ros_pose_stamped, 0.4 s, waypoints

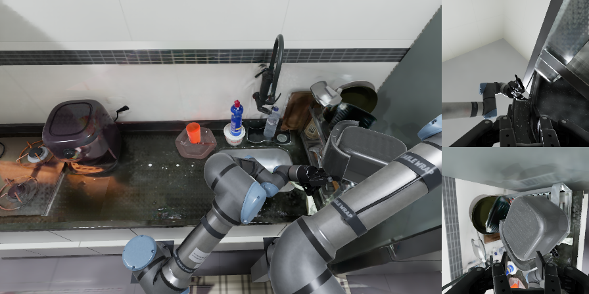R 168 -581 573, 62 0 -78, -78 0 -62, 47. L 225 -458 312, -46 -48 75, 63 -77 -11, 32. Camera -158 13 1083, 56 -3 -83, -3 -100 1
right_pose: {position: {x: 0.1680, y: -0.5807, z: 0.5730}, orientation: {x: -0.669, y: 0.666, z: -0.233, w: 0.234}}
right_gripper: {position: 0.0470}
left_pose: {position: {x: 0.2253, y: -0.4575, z: 0.3116}, orientation: {x: 0.312, y: 0.164, z: -0.887, w: 0.298}}
left_gripper: {position: 0.0319}

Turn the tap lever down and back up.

right_gripper: {position: 0.0464}
left_pose: {position: {x: 0.2269, y: -0.4581, z: 0.3062}, orientation: {x: 0.313, y: 0.166, z: -0.887, w: 0.297}}
left_gripper: {position: 0.0000}
